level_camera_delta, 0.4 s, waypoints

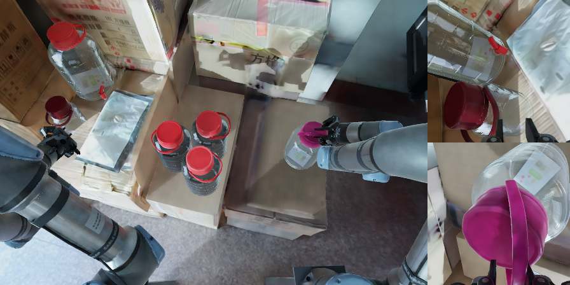R 405 1013 525, -43 80 41, -17 37 -91, 29. L -578 924 490, -10 61 79, 54 70 -47, 28. Camera 1832, -2 90 43, 100 2 0

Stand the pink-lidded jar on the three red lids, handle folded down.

R504494520456499508498 L500500501500500500501
